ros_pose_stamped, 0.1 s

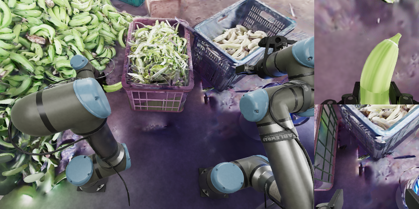R 368 -367 433, 49 2 -87, 0 -100 -2, 88. L 505 324 66, 20 -13 -97, 98 -5 21, 42. Camera -120 -5 1027, 48 0 -88, 4 -100 2
right_pose: {position: {x: 0.3684, y: -0.3666, z: 0.4332}, orientation: {x: -0.968, y: 0.004, z: -0.252, w: 0.009}}
right_gripper: {position: 0.0876}
left_pose: {position: {x: 0.5054, y: 0.3238, z: 0.0664}, orientation: {x: 0.725, y: 0.678, z: 0.029, w: 0.116}}
left_gripper: {position: 0.0425}

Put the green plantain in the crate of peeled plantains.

left_pose: {position: {x: 0.5180, y: 0.3300, z: 0.1308}, orientation: {x: 0.741, y: 0.647, z: 0.051, w: 0.168}}
left_gripper: {position: 0.0024}
